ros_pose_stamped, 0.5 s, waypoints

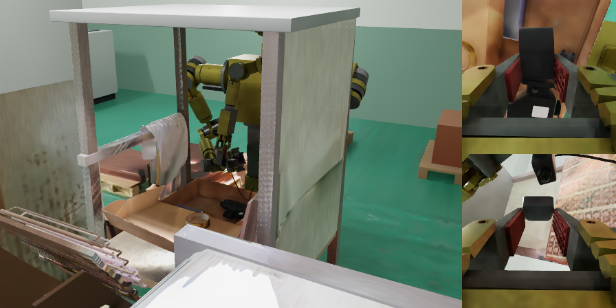R 354 57 208, 65 63 42, 19 41 -89, 32. L 458 19 230, 19 -10 -98, -97 -17 -18, 31. Camera 1910 835 863, -83 -44 -34, -47 88 0
right_pose: {position: {x: 0.3538, y: 0.0574, z: 0.2082}, orientation: {x: -0.476, y: 0.249, z: -0.266, w: 0.800}}
right_gripper: {position: 0.0316}
left_pose: {position: {x: 0.4580, y: 0.0187, z: 0.2303}, orientation: {x: -0.756, y: 0.645, z: -0.106, w: 0.026}}
left_gripper: {position: 0.0310}

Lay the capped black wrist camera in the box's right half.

right_pose: {position: {x: 0.3791, y: 0.0605, z: 0.2153}, orientation: {x: -0.474, y: 0.253, z: -0.263, w: 0.801}}
right_gripper: {position: 0.0000}
left_pose: {position: {x: 0.4451, y: 0.0133, z: 0.2354}, orientation: {x: -0.755, y: 0.646, z: -0.107, w: 0.028}}
left_gripper: {position: 0.0000}
